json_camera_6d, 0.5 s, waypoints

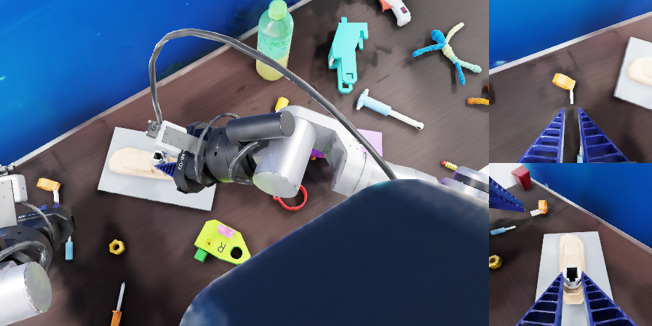R -152 -7 848, -80 3 60, 19 -94 30, 25. L -349 79 843, -13 -38 91, 98 -19 6, 21. Camera 878, 0 -29 -96
{"right": {"position": [-0.152, -0.007, 0.848], "rotation": [-0.574, -0.351, -0.740, 0.187, -0.936, 0.299], "gripper": 0.025}, "left": {"position": [-0.349, 0.079, 0.843], "rotation": [-0.152, -0.904, -0.400, 0.980, -0.191, 0.060], "gripper": 0.021}}

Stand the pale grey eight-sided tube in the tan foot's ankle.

{"right": {"position": [-0.152, -0.007, 0.850], "rotation": [-0.572, -0.349, -0.742, 0.186, -0.937, 0.297], "gripper": 0.000}, "left": {"position": [-0.349, 0.079, 0.843], "rotation": [-0.152, -0.903, -0.401, 0.980, -0.192, 0.060], "gripper": 0.021}}
